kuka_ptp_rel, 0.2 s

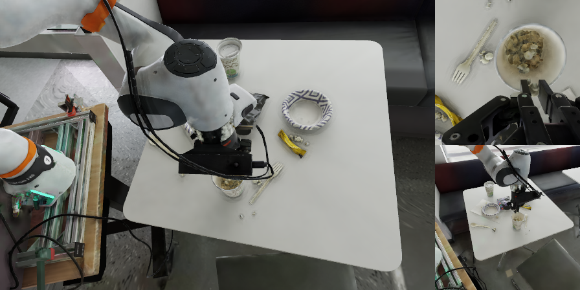R joints -1 16 -9 -126 5 144 -91, 549 -101 148, 1 -1 -100, -97 24 -1, 16. Camera 587 -370 733, -8 47 -88, 97 -14 -17

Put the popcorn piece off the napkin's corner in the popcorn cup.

PTP_REL {A1 -1.29, A2 1.83, A3 -0.04, A4 0.44, A5 0.32, A6 1.36, A7 -1.38}
GRIP(16.6)
